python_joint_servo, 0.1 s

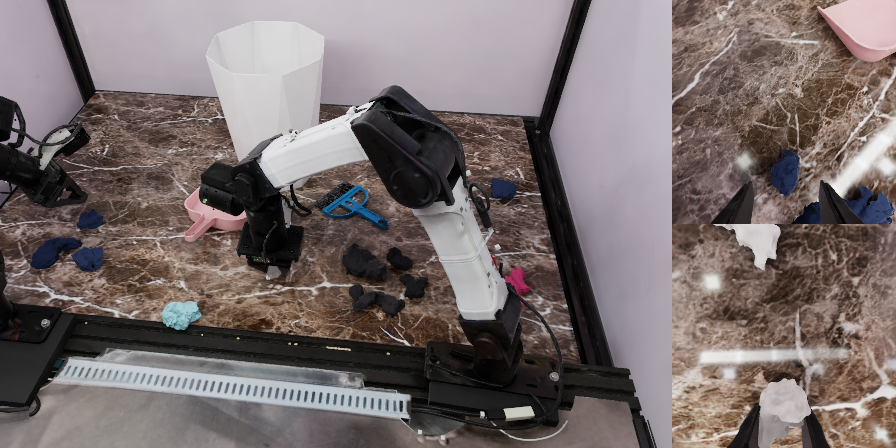R joints 74 119 85 -53 9 72, 157 -38 30, 16 -1 -99, -4 -100 1, 26. L joints 9 64 32 -32 27 43, 252 360 87, 45 -40 -80, -65 -76 1, 44. Camera -486 -221 767, 72 9 -69, 12 -99 0
right.servo_j([1.286, 2.085, 1.479, -0.930, 0.163, 1.257])
right.gripper.move(0.026)
left.servo_j([0.165, 1.111, 0.566, -0.567, 0.473, 0.745])
left.gripper.move(0.044)

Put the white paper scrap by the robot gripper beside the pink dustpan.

right.servo_j([1.297, 2.101, 1.461, -0.890, 0.174, 1.243])
right.gripper.move(0.019)
